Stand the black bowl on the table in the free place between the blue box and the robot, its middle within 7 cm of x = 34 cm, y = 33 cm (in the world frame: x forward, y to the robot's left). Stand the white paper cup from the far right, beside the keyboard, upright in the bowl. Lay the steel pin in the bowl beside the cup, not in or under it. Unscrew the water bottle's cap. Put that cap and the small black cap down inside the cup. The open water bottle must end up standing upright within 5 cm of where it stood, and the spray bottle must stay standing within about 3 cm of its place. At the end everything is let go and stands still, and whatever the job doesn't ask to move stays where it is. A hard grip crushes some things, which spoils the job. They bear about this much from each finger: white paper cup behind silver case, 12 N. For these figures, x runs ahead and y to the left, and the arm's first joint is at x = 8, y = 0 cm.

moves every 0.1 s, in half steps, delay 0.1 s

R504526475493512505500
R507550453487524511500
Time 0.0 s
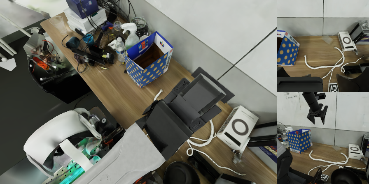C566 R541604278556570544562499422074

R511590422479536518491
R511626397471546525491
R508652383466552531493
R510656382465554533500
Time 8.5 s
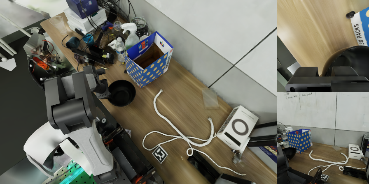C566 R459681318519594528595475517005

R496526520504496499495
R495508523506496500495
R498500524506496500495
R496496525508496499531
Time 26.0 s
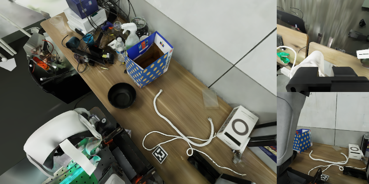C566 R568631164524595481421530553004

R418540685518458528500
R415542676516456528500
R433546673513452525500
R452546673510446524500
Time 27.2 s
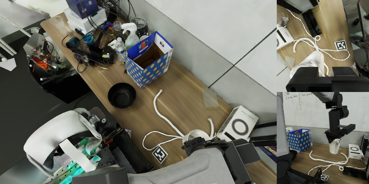C566 R549634257513599504408513462004

R404534650497434510500
R397534642494438508500
R387536632494444508500
R383536625496450506500
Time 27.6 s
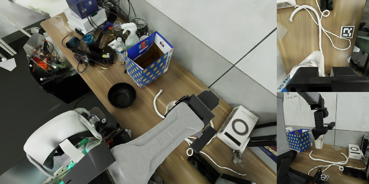C566 R532634283510599508430513430004

R378540612495458504500
R375542605495464504500
R372542595496468501500
R368544590497470499500
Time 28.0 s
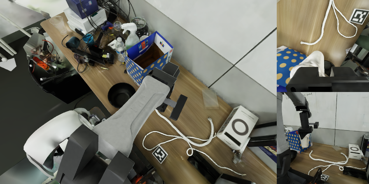C566 R508636301505599510453511413004

R369544579499470498500
R372546576502470495500
R398562567506476494500
R420578562509482495500
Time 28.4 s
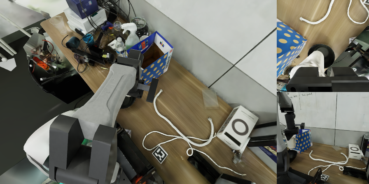C566 R483638312503599512473512404004

R459604542504492494500
R487632517497498497500
R504638492486502496500
R506628481484502497500
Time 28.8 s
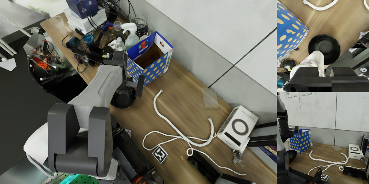C566 R473647317502599515481516403004

R507592489490502497500
R509564495494502496500
R510548499
R509546497494502496500
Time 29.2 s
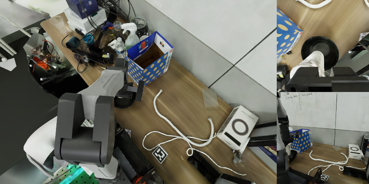C566 R473655316502599512481513403004

R510548492492502496500
R508548493492502496500
R507542489493502498500
R503528490
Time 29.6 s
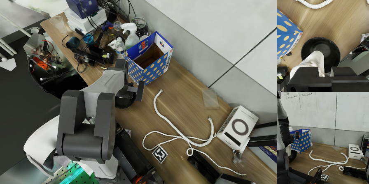C566 R474659316503599511480512403004

R503510497
hold
hold
hold
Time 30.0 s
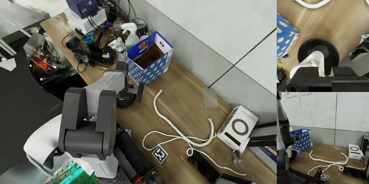C566 R474661315504599510480511403004

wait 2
R501508504503500501500
R501518510506502500500
R502530506506502500500
R501540497
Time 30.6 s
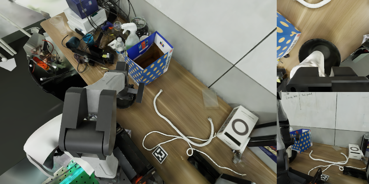C566 R474662316504599512480513403004

R501540491501502502500
R503538490
R502528493500502500500
R501522496498502501500
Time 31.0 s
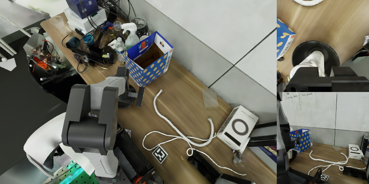C566 R474669314504599511480511403004

R500512500
R500506500
R501500502503500501520
R501500502503500501520
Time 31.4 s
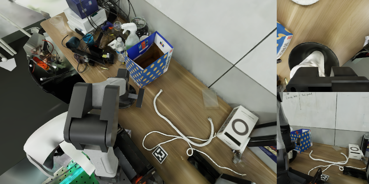C566 R474671313504599510479511403008

R500500500501500502511
hold
hold
hold
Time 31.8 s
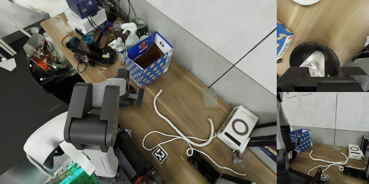C566 R475671314504599511479511403023

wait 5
R497474486496500501500
R496446476494500500500
R495424474495492498500
R494406483499482496500
R489406518509454489500
R480414547518430483500
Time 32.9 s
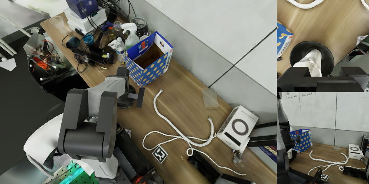C566 R474664310504600508482509402023

R467434577525400474500
R454450588527378469500
R449468604529368462500
R452486618532364459500
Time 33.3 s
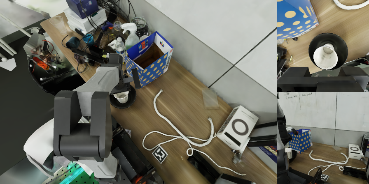C566 R468654322505597523528521406023

R454500630541372452500
R452504642549378451500
R448520643554388447500
R444532644559394446500
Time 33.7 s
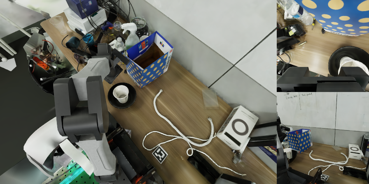C566 R460657338501591541581523446023

R445550627554406449507
R444560613549414453507
R454556592540434463505
R460548575533448472500
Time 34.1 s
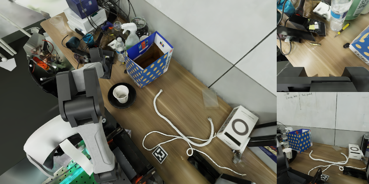C566 R451671351495583556599511493032

R472514560526466483500
R480488551522480490500
R482472544520488495500
R482470540516492499500
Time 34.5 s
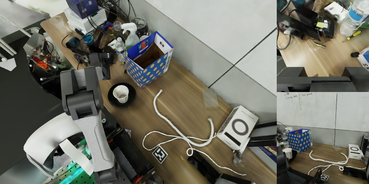C566 R449679354493579560600502510032

R483474531512494498500
R484478527510494499500
R486484520508496499500
R491494510
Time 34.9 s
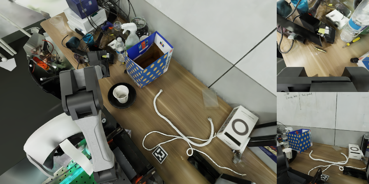C566 R448676358492576564599501512032

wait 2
R502504499
R502504499
R502504499
R503504497
R503502497
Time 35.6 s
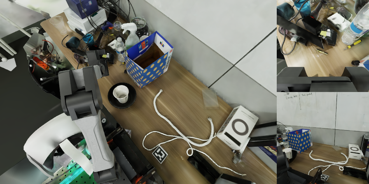C566 R446675359491575565599500513032

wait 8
R488502519510474505500
R472500541520450510500
R468512555527432516500
R475520564530424519500
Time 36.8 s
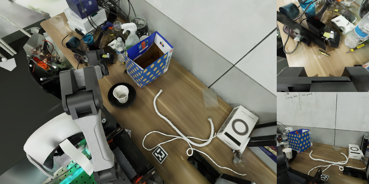C566 R445676361483573567597501524032

R484518565530428519505
R486512562530430519505
R478504558529434517505
R474500553527436518500
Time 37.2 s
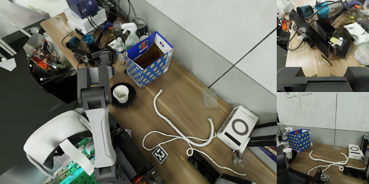C566 R446683370458564564586505551037

R476502546524446515500
R483508538522454514500
R491522522514466510500
R496534512507476508500
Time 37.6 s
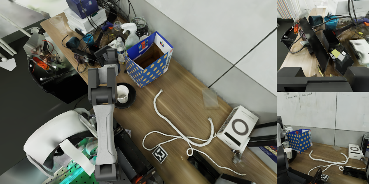C566 R445684381441552562572500569037

R497540497500484506500
R495540491498488505500
R494532489497490503500
R495524493499492503500
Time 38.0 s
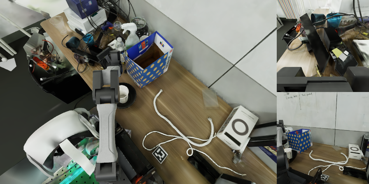C566 R445690382437550559569500573037

R496516495499492503500
R496514495499494504500
R495512493499494504500
R497512491497494503500
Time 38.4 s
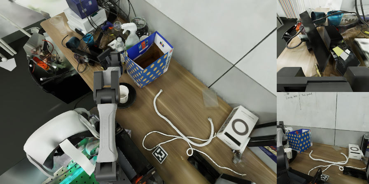C566 R445692382437550559568500573037

R497512491497494503500
R497512491497494503500
R497512491497494503500
R497512491497494503500
R497512491497496503500
R499512490
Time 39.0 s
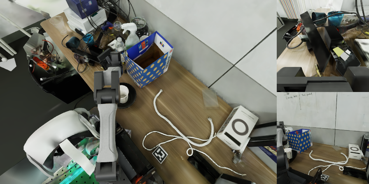C566 R445692382435549558567500574037

R499510490
R499510492
R499510492
R499510492
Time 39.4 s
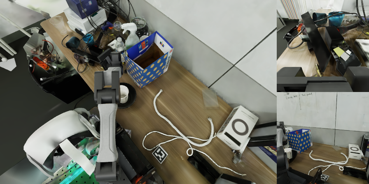C566 R445692382434549558566500575037

R499510492
R499510492
R500510494
R500510494
R500510494
R500510494
R500510494
R500510494
R500508494
R500508494
R500508494
R502508493
R502508495
R500508494497500499493
R500508494497500499493
R501508496497500499487
R503508497497502499487
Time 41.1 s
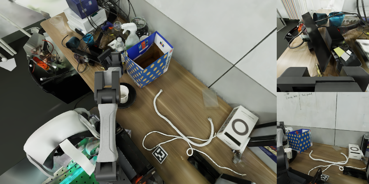C566 R445692382434548558566500575026

R505508496497502499487
R505508496497502499493
R505508496497502499492
R505508496497502499495
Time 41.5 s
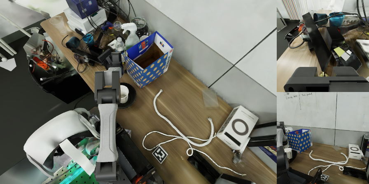C566 R445692382433548557565501576006

R504508499497502497495
R503508497497502497495
R502492499501502497494
R502476499504504499494
R501472489504504499494
R497464480
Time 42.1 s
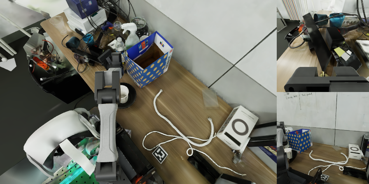C566 R445692381433546558565499576006

R493456473
R488446472
R488428477499504498494
R486408484501506497494
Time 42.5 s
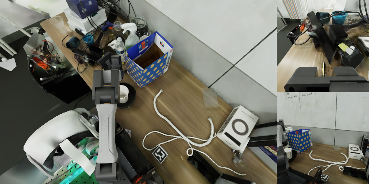C566 R445692374434549557566501575006

R489380491501512496494
R494352502502518493494
R504324511504532486494
R513294525507542478494
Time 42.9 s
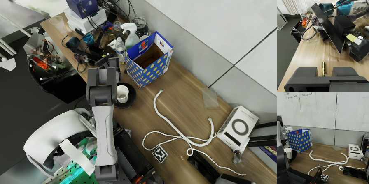C566 R444690362439560552570509571006

R530286513506556468494
R543294496501566461494
R558324454490578453494
R571352423479584446494
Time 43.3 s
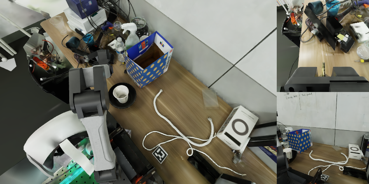C566 R447672356463574556585503553006

R573372405477582445494
R569378400478578444494
R560388405482568449494
R551392417489558455494
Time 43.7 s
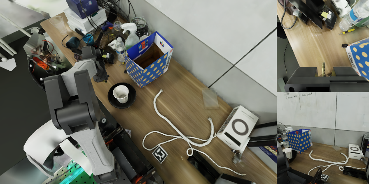C566 R455664337505591541596483524006

R539402442498546465494
R527412463507538472494
R513436494519528483494
R501460516525518491494
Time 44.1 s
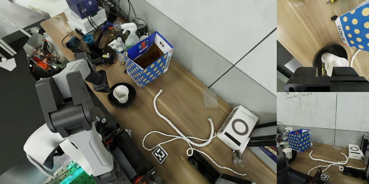C566 R462662319533592519593464511006

R498480526527512497494
R497494528523508500494
R492488539526504502494
R487480553529502505494
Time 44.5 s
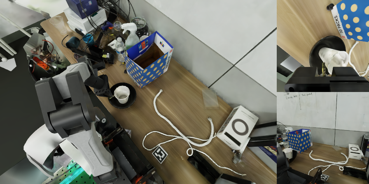C566 R465664313540591513591459508006

R484472563532502506494
R481468568534502507494
R481468568534502507494
R481468568534502507494
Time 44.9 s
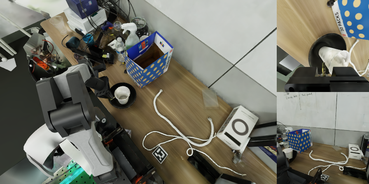C566 R465665312540591512591458508006

R482468563532502508494
R482468557528502507494
R483468548523500507494
R487470536519500506494
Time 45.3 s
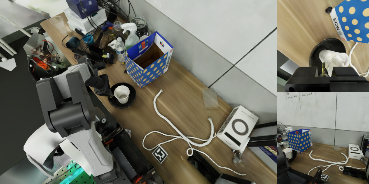C566 R464665317540590519591459504006

R492476520512500504494
R496488506
hold
R500506494
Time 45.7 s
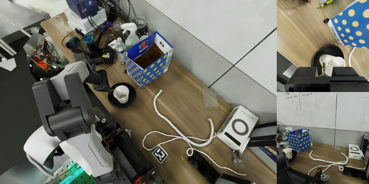C566 R463661321538589526592461500006

R502506493
R502506493
R502506493
R502506493
R502506493
R502506493
R502506493
R502506493
R502506493
R500506494
R502506493
R496518501500498500494
R493530509503496501494
R491548510
R490566508503494501494
R492572503500494500494
R496570499500494500494
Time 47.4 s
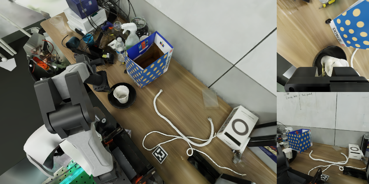C566 R462666322537589527592461501006

R498562501
R501554502501496502494
R502546499500496500494
R504542499498496501494
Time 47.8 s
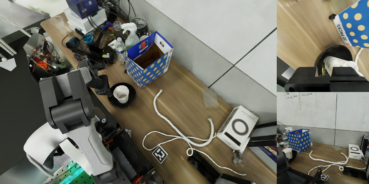C566 R462673321538589526592461501006

R505534496
R505526496
R504522499498496501514
R504520499498496501510
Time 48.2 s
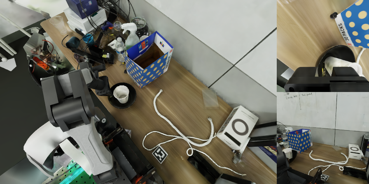C566 R462675321538589526592461502006

R502520499498496501509
R502520499500496500495
R501516497
R501512497
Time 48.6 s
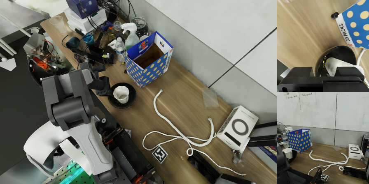C566 R462677321538589526592460503016

R500504500
hold
hold
hold
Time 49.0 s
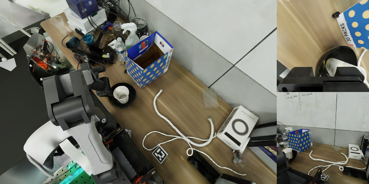C566 R462678321537589527592460504016

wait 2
R499474492496500499500
R499448485494502500500
R497418484494502500500
R493390492
R482372534517508507500
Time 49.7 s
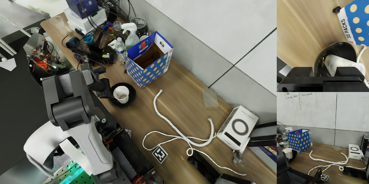C566 R463676317538590522591460506016

R472370567534512512500
R475388604556524521500
R483406627571534526500
R501424644583546526507
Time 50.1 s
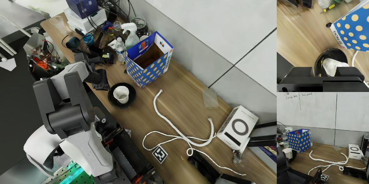C566 R460663326535588533593464496016

R518428661592554527507
R536444653589560518509
R545464635581564508500
R546500607564564497507
